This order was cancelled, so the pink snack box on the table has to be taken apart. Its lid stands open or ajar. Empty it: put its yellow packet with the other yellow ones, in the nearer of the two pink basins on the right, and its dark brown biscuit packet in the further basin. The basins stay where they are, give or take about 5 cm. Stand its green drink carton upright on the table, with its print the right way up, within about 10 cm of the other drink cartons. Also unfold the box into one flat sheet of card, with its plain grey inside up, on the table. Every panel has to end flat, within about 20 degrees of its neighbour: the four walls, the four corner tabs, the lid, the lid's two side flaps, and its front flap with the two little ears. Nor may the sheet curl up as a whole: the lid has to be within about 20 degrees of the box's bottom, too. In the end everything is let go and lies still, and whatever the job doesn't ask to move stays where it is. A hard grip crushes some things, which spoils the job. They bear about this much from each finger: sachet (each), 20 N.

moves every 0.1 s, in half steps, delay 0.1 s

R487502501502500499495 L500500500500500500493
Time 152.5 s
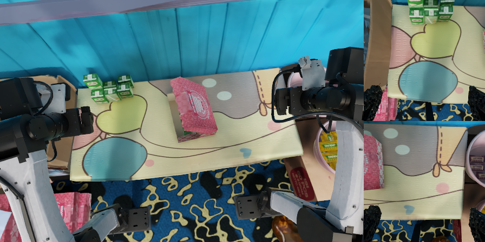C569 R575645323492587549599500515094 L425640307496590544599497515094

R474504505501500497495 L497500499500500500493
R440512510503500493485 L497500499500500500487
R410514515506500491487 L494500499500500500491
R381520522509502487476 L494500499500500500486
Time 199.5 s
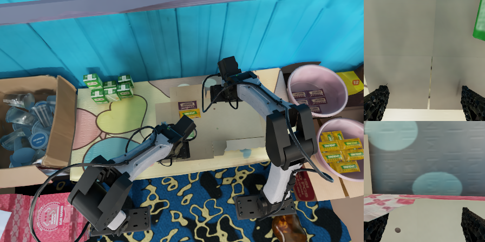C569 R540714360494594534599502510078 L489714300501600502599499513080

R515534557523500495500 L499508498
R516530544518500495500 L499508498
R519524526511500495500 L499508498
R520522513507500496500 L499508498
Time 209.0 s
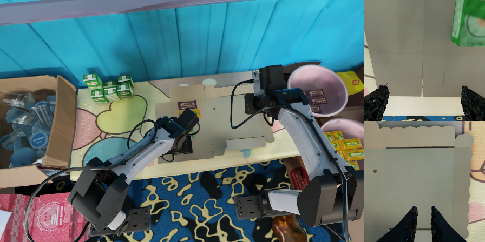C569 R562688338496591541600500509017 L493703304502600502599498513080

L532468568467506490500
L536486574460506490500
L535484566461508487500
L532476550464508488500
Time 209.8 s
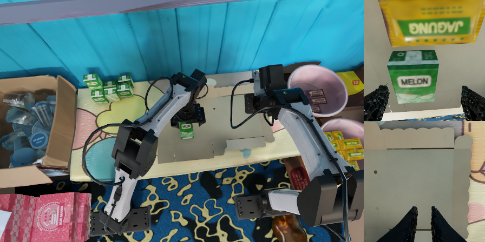C569 R562688338496591542600500509017 L505705326510597478599492513080

L488468484490504499500
L489468490492502498500
L491468494493502497500
L491470494
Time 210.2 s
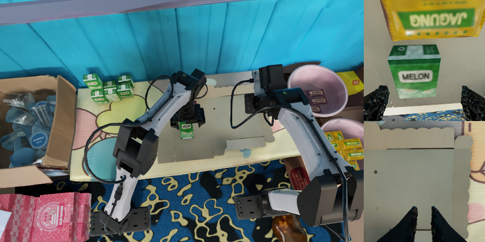C569 R562688338496591542600500509017 L505704325510596476599492512080

L490476492
L492484491
L497486495
L500490500
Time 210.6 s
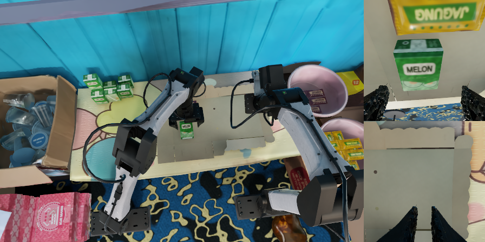C569 R562688338496591542600500509017 L503702324511596473599492512080

L501494502
L501496502
L501496502
L501496502
L501496502
L501496502
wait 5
L497512502499500503500
L493528504494498506500
L493550504489498509500
L494572502483498514500
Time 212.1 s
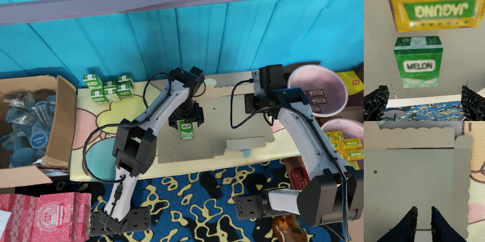C569 R562688338496591542600500509017 L503701325511596473599492512080

L493582500479500516500
L490582492478500517500
L488556489483500514495
L488534489488500510495
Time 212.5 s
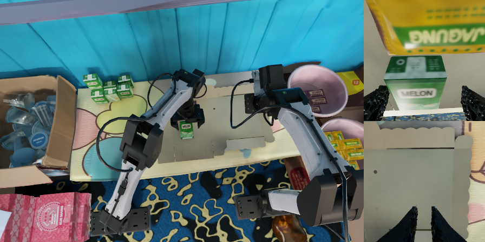C569 R562688338496591542600500509017 L504711326507594467599497512078

L487522491492500510492
L488522493492500510492
L488522493492500510492
L489524490492500510492
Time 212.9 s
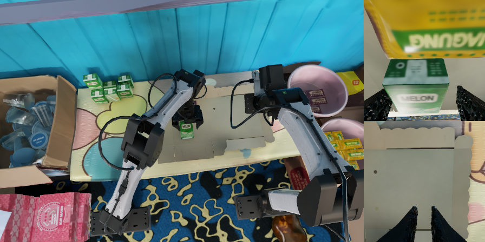C569 R562688338496591542600500509017 L504710326507594466599497512067

L489524490491500508492
L492520491493500507492
L494510494496500505492
L496502500501500502492
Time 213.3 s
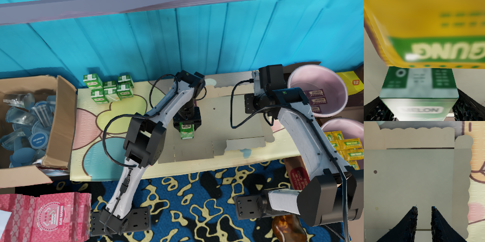C569 R562688338496591542600500509017 L503714324504592462599500512056

L498496501503500501492
L499496503502500499492
L501496502502500499492
L501496502502500499495
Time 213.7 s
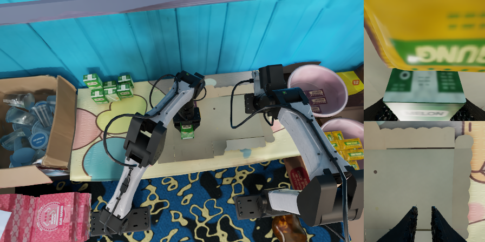C569 R562688338496591542600500509017 L503714324504592462599501512050

L499498503502500499495
L501484502505500497506
L501470502508500495500
L501444502515500490500
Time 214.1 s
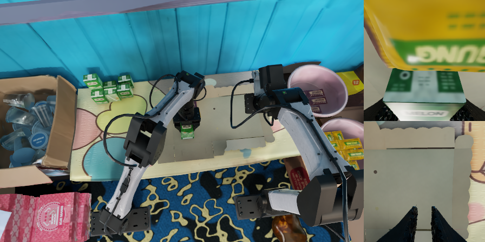C569 R562688338496591542600500509017 L503714324504592462599501512049

L502418503524500485500
L505412508525498484500
L510418515524498482500
L510448515517500486500
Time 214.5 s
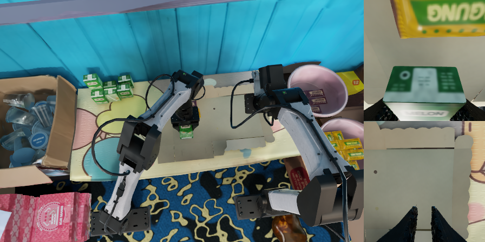C569 R562688338496591542600500509017 L502703324508595470599495512049

L506476510511500491500
L506488506506500494500
L506486506507500493500
L507484507507500493500
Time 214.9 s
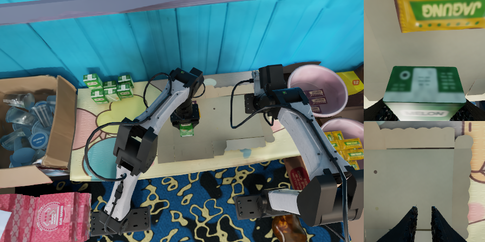C569 R562688338496591542600500509017 L502703324508595471599495512049

L507484507507500493500
L507482507507498493500
L504482507506500494500
L503486505
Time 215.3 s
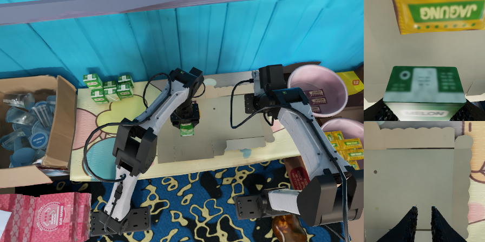C569 R562688338496591542600500509017 L502702324510596473599493512049

L502494503
hold
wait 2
L491500504507500500500
L478498510513500501500
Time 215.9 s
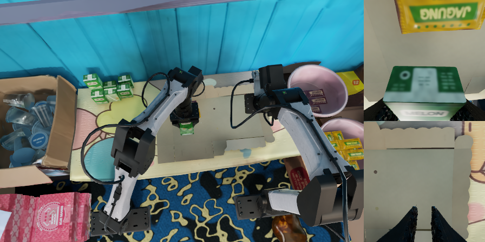C569 R562688338496591542600500509017 L502701325511596474599492512049

L442496521534498504500
L413490535552498507500
L380486553577498512500
L363482579597498514500
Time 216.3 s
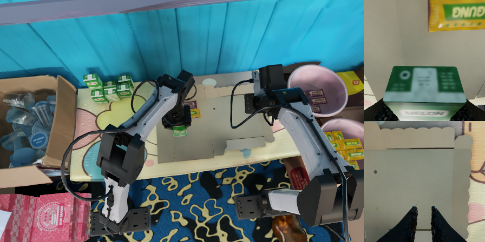C569 R562688338496591542600500509017 L490700323509599489599492514049

L355482596611498517500
L352480610617500520500
L354474620623500521500
L356462628627500523500
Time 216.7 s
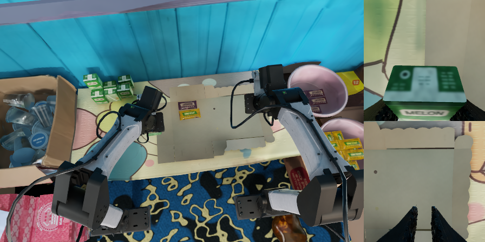C569 R562688338496591542600500509017 L464700325502594533599493513049

R487504501500500500506 L364448628626500522500
R474506505500500500506 L368432628626500522500
R440516515496500500515 L381424619617500520500
R413522523493502500512 L391418608610502520500
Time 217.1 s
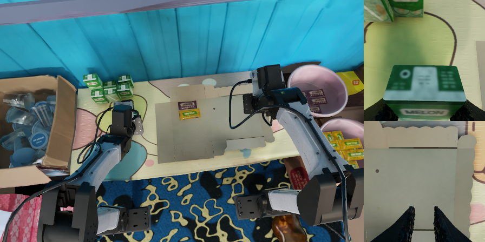C569 R558689338495591540599500512028 L444702333493573568599495515049

R383530532492506498523 L414440603592504517500
R370536534489510498517 L436466593574508515500
R362538534489514498526 L462480581557508511500
R366540532486516497518 L484480572546510509500
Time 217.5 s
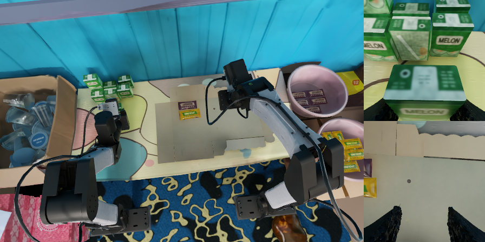C569 R534695345493593536599501516058 L431706342489554583599496516049

R378540521484516494524 L497476559540510507500
R391540515483516492515 L498482549532508506500
R416538506485516491516 L498488537525504505500
R437534498484514489509 L500496529519504504500
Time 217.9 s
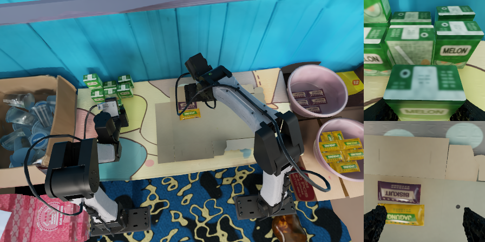C569 R511700353492594532599504515086 L430706347490545589599496513049

R467528490485514488508 L500496522517502504500
R487522487486512490500 L500494519514502503500
R507520481488510489500 L501494516511502502531
R514516481490508488500 L501496513509502503531
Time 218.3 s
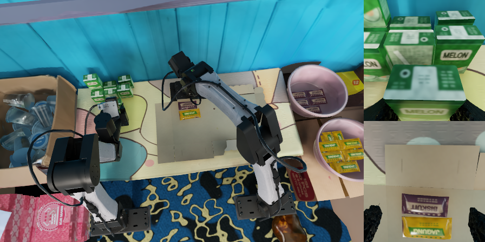C569 R504702354493595529599504512093 L430706348490542590599496512070

R514516481491506489500 L501496513509502503518
R515516483494506490500 L501496513509502503500
R515516483494506490500 L501492513509502503500
R515516483494506490500 L501484513511502502500
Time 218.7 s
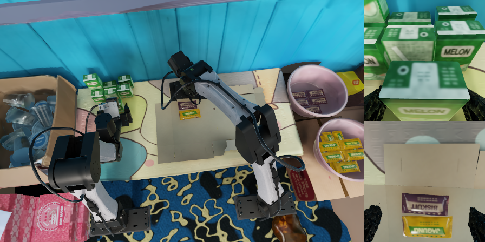C569 R504702354493596529599504511093 L430708348490542590599497512079

R514516484494504490500 L502482511510502501500
R511514488495502492500 L502488506
R507508493497502495500 L503486493
R505504497 L503482482
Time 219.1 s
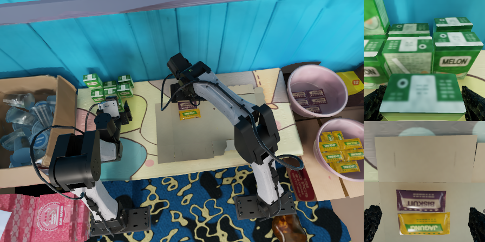C569 R505704352498596526600500509093 L430706350491538592599497511079

L505458456
L506434432
L506424413487500499500
L503434405475498497500
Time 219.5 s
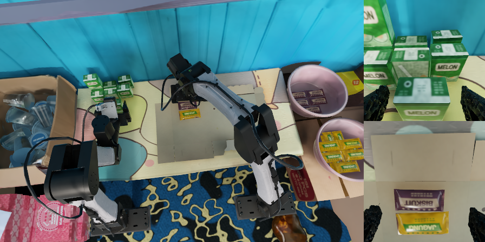C569 R506704352498596526600500509093 L431693344491533594599497510079

L498456390452498495500
L496482372432498491500
L497510373422500490500
L500518381424500489500
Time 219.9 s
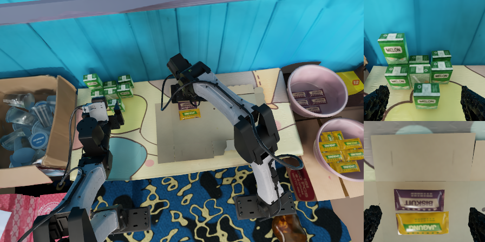C569 R506704352498596526600500509093 L430675333490541591599498512079

L505536397431500489500
L507548410441500490500
L509552432455502493500
L505540449471500495500
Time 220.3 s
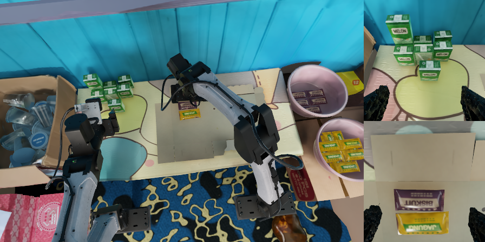C569 R506704352498597526600499509093 L430676324492561579599498512079

L505522463482500497500
L503508475489500498500
L502504477492500498500
L501500480494500499500
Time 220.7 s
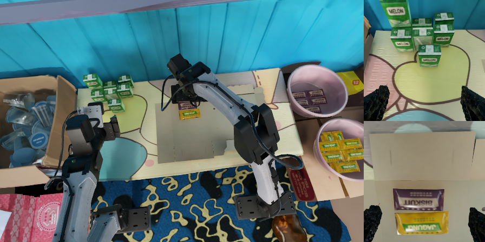C569 R506704352499597526600499509093 L430678321493566575599498511079

L499498484
L501500490
L501502494
hold
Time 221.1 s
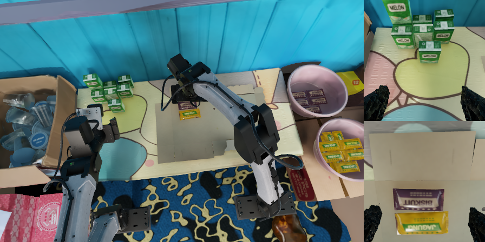C569 R506704351499597526600499509093 L430678320493567574599498512079

hold
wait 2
R495500496
R490502492
R487504491
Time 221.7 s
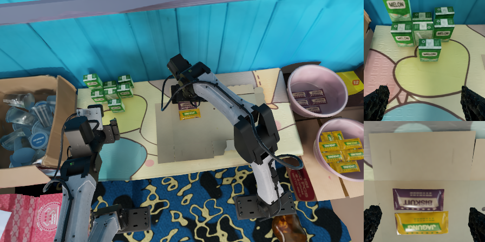C569 R506704351499597525600499509093 L430678320493567574599498512079

R486504490500502500500
R490502495
R493502497
R497512499
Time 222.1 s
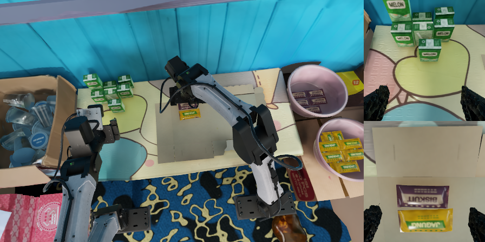C569 R504705350499597525600499509093 L430678320493567574599498512079

R498522501
R498540501
R494552506
R490558511505502504500
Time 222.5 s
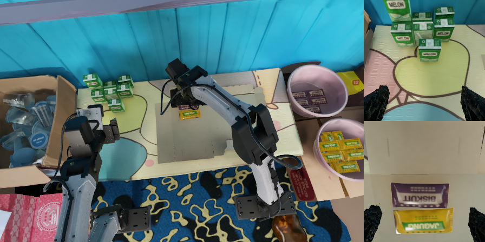C569 R506709348500597523600498509093 L430678320493567574599498512079

R487560513505502504500
R486552516505502504500
R485546514505502504500
R489534512504502502495
